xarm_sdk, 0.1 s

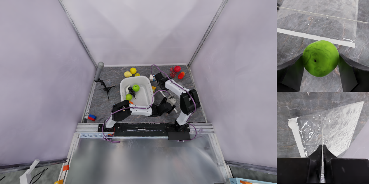R 343 -237 104, 42 -32 -85, 42 -76 50, 2. L 180 -228 102, 60 -64 -47, -74 -67 -3, 63. Camera -165 11 957, 49 3 -87, 1 -100 -3
right.set_servo_cartesian([343.0, -236.6, 104.1, 149.7, -10.4, 35.2])
right.set_gripper_position(16)
left.set_servo_cartesian([180.4, -227.9, 102.2, -176.7, -62.1, -50.5])
left.set_gripper_position(643)

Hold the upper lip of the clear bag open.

right.set_servo_cartesian([343.0, -236.6, 104.1, 149.8, -10.5, 35.2])
right.set_gripper_position(0)
left.set_servo_cartesian([200.8, -244.2, 121.6, -177.3, -66.3, -50.4])
left.set_gripper_position(225)
